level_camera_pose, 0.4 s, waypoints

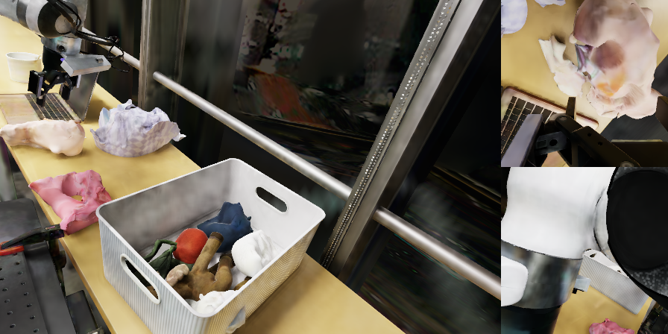R -503 385 863, -24 97 8, -31 0 -95, 79. Camera 538, 11 48 87, 98 -22 0
R374596466476597508469500405079

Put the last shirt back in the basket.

R374621465475597506479501402080
